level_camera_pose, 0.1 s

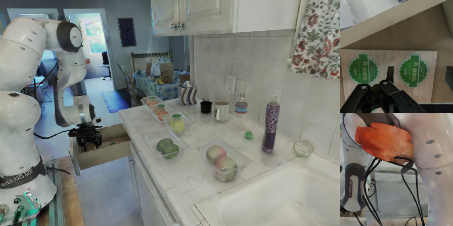R -504 621 973, -2 100 -2, -100 -2 -2, 67. Camera 489, -2 38 92, 100 6 0
R374655493498600498400498498067

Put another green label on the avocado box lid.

R374657496499600500400499498068
